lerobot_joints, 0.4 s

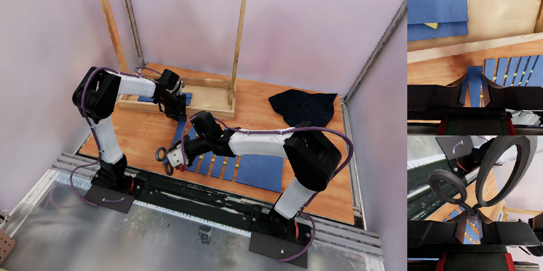R joints 67 88 51 0 -35 -79, 104 111 132, -27 83 -48, 42 56 72, 26. L joints -15 97 58 -19 8 -22, 355 171 45, 47 -27 -84, 1 -95 31, 35. Camera -325 -133 810, 61 18 -77, 28 -96 0
{"right_j1.pos": 67.0, "right_j2.pos": 87.8, "right_j3.pos": 50.6, "right_j4.pos": 0.3, "right_j5.pos": -35.0, "right_j6.pos": -79.0, "right_grip.pos": 29, "left_j1.pos": -15.3, "left_j2.pos": 96.6, "left_j3.pos": 57.8, "left_j4.pos": -19.2, "left_j5.pos": 7.6, "left_j6.pos": -22.2, "left_grip.pos": 40}

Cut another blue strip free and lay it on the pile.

{"right_j1.pos": 67.0, "right_j2.pos": 87.8, "right_j3.pos": 50.6, "right_j4.pos": -0.5, "right_j5.pos": -36.1, "right_j6.pos": -79.0, "right_grip.pos": 0, "left_j1.pos": -15.3, "left_j2.pos": 96.6, "left_j3.pos": 57.8, "left_j4.pos": -19.2, "left_j5.pos": 7.6, "left_j6.pos": -22.2, "left_grip.pos": 22}
